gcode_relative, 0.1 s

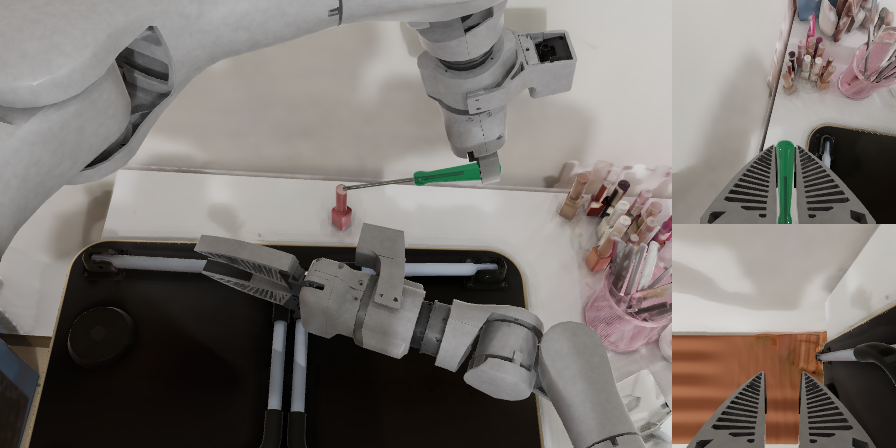R 415 188 120, 26 96 0, -1 0 -100, 44. L 546 -119 144, 14 -25 -96, -97 -20 -9, 23. Camera 38 26 856, 50 3 -86, 6 -100 0

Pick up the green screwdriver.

T1 G91 G1 X-0.3 Y0.1 Z0.0 A0.0 B0.0 C0.0 S44.3
T2 G91 G1 X-0.4 Y15.8 Z-2.0 A0.2 B0.0 C0.1 S0.0
